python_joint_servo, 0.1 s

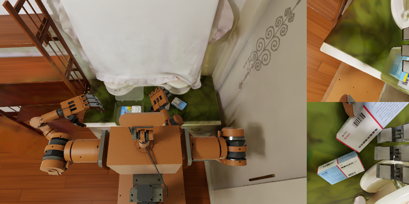R joints 112 -90 -134 -93 -36 42 11, 458 -109 30, -9 -50 -86, -82 52 -22, 53, tips -131 -48 136, -155 -112 131, -129 -138 129, -106 -163 117. L joints -82 -71 -148 103 -113 -113 -115, 300 427 151, -21 9 -97, 94 -25 -23, 115, tips -132 40 142, -207 171 112, -182 200 111, -151 224 101. Camera -197 -43 1270, 48 1 -87, -2 -100 -2
right.servo_j([1.961, -1.564, -2.331, -1.624, -0.621, 0.726, 0.189])
right.gripper.move(0.053)
right.move_thumb(-0.131, -0.048, 0.136)
right.move_index(-0.155, -0.112, 0.131)
right.move_middle(-0.129, -0.138, 0.129)
right.move_ring(-0.106, -0.163, 0.117)
left.servo_j([-1.438, -1.239, -2.590, 1.798, -1.977, -1.967, -1.999])
left.gripper.move(0.115)
left.move_thumb(-0.132, 0.040, 0.142)
left.move_index(-0.207, 0.171, 0.112)
left.move_middle(-0.182, 0.200, 0.111)
left.move_ring(-0.151, 0.224, 0.101)

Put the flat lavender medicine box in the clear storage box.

right.servo_j([1.966, -1.563, -2.329, -1.617, -0.617, 0.722, 0.191])
right.gripper.move(0.036)
right.move_thumb(-0.131, -0.050, 0.135)
right.move_index(-0.156, -0.112, 0.129)
right.move_middle(-0.110, -0.121, 0.125)
right.move_ring(-0.087, -0.146, 0.113)
left.gripper.move(0.114)
